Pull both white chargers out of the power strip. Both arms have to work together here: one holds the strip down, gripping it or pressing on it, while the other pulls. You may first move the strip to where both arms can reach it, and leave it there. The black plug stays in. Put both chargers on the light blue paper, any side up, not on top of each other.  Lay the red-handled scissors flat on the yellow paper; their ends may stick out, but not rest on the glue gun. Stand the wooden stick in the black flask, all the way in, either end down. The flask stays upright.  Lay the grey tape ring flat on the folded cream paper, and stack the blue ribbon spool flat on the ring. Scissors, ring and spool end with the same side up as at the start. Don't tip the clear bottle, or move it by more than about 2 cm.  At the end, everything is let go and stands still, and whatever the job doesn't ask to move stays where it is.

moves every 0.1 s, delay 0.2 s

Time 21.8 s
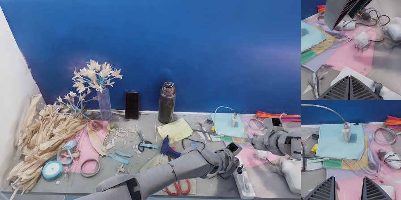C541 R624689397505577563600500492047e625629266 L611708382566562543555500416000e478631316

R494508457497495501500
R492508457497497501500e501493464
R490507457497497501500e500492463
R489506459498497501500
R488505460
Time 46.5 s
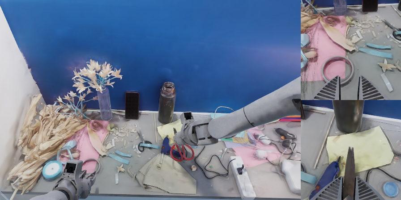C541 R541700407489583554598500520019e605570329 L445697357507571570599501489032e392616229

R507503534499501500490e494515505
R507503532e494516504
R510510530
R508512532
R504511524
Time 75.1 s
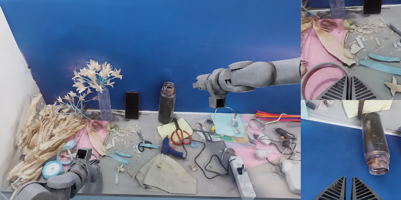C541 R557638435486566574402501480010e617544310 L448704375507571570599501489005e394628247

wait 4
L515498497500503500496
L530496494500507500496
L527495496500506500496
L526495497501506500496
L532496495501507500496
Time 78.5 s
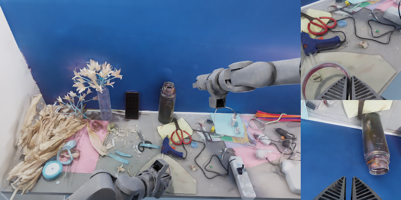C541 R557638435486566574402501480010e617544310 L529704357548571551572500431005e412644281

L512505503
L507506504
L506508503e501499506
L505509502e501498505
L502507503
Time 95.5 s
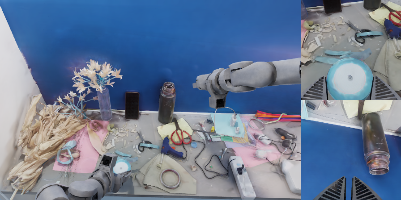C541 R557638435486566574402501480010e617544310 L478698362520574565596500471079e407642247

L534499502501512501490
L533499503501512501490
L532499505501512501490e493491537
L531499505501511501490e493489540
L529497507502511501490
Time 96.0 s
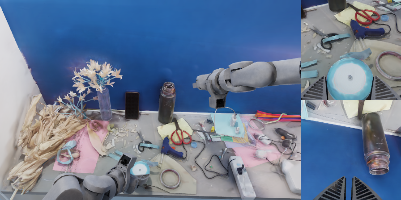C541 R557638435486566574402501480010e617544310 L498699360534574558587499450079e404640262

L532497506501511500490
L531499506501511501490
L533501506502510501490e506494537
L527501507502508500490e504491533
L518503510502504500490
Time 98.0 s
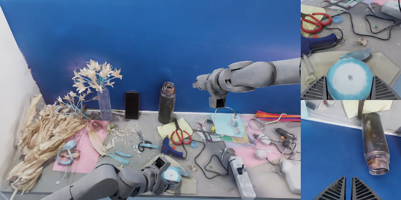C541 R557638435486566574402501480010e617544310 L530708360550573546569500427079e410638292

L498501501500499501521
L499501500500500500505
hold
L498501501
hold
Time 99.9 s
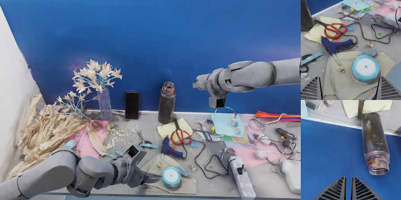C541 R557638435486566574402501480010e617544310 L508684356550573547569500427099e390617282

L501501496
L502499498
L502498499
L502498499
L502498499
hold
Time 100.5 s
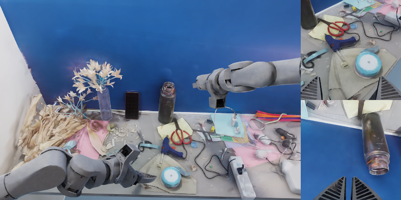C541 R557638435486566574402501480010e617544310 L502682355549573547569501427099e386609279

hold
hold
hold
hold
hold
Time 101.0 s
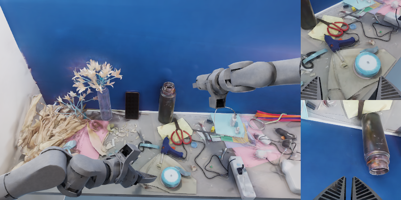C541 R557638435486566574402501480010e617544310 L503682355549573547569500427099e386609279

hold
hold
hold
hold
hold
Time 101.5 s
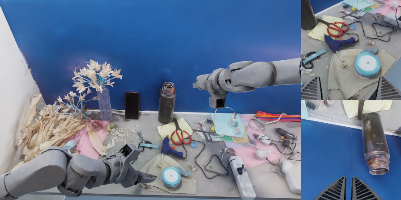C541 R557638435486566574402501480010e617544310 L503681355549573547569500427099e386609279

hold
hold
hold
hold
hold
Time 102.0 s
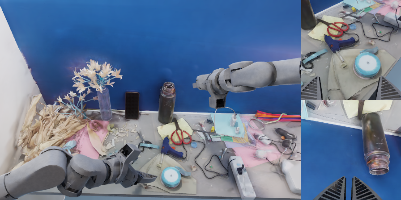C541 R557638435486566574402501480010e617544310 L503681355549573547569500427099e386609279

done
